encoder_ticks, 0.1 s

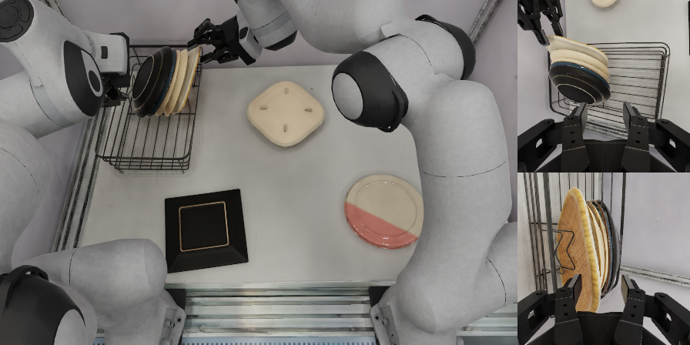R joints 22 43 9 -84 73 134 112, 644 192 208, 2 86 -51, 1 51 86, 47. L joints 12 -40 -7 -160 -18 144 63, 423 323 336, 44 -7 -89, -90 -1 -44, 42. Camera -154 5 973, 48 3 -87, -1 -100 -4
2300,2536,2146,1091,2879,3571,3318,47,2179,1592,1963,232,1839,3692,2759,42

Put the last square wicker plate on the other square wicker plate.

2305,2558,2148,1120,2885,3581,3329,47,2179,1592,1963,232,1839,3692,2759,42
